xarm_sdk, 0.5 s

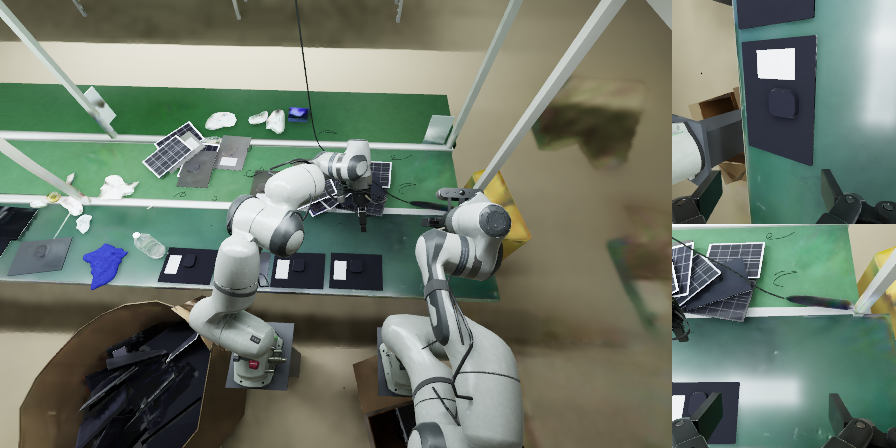R 347 -347 409, 47 -1 -88, -1 -100 0, 88. L 445 -111 184, -56 -10 -82, 83 0 -56, 84. Camera -132 -33 1265, 47 3 -88, 5 -100 -1
right.set_servo_cartesian([347.4, -347.1, 408.8, 179.9, -28.3, -0.7])
right.set_gripper_position(850)
left.set_servo_cartesian([445.3, -110.6, 184.3, -145.9, 5.0, 93.3])
left.set_gripper_position(805)

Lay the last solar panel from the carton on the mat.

left.set_servo_cartesian([446.9, -110.3, 176.9, -145.9, 5.2, 93.3])
left.set_gripper_position(848)
